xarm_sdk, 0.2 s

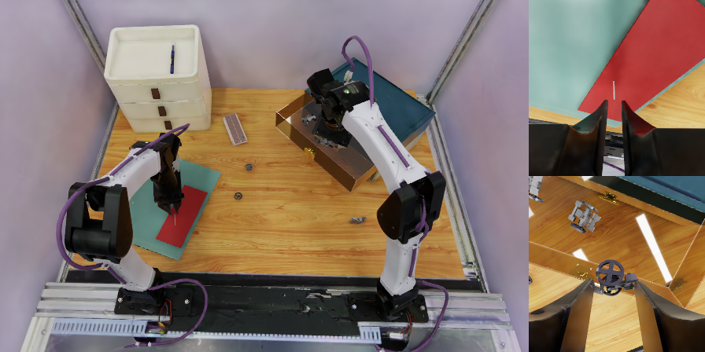R 398 -161 206, 47 -22 -85, -46 -89 -2, 45. L 250 287 51, 3 7 -100, 20 -98 -7, 12. Camera -164 1 957, 51 2 -86, 3 -100 -1
right.set_servo_cartesian([398.1, -160.7, 206.4, -178.8, -31.3, -27.7])
right.set_gripper_position(447)
left.set_servo_cartesian([250.4, 287.5, 51.3, -176.2, -2.8, 11.4])
left.set_gripper_position(124)

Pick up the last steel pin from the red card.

right.set_servo_cartesian([410.5, -174.6, 215.2, -178.6, -32.2, -33.8])
right.set_gripper_position(388)
left.set_servo_cartesian([249.5, 287.3, 50.3, -176.0, -2.3, 11.5])
left.set_gripper_position(112)
